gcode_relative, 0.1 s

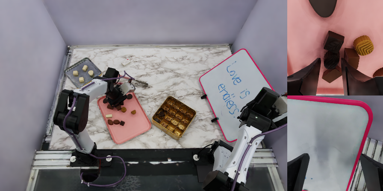R 138 -490 219, 28 -82 -50, -95 -32 0, 88. L 305 198 27, 15 -29 -94, -88 -47 0, 35. Camera -176 45 953, 50 0 -87, -1 -100 0

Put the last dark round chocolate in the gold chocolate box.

T2 G91 G1 X0.2 Y-0.7 Z0.0 A0.0 B0.0 C0.0 S33.7
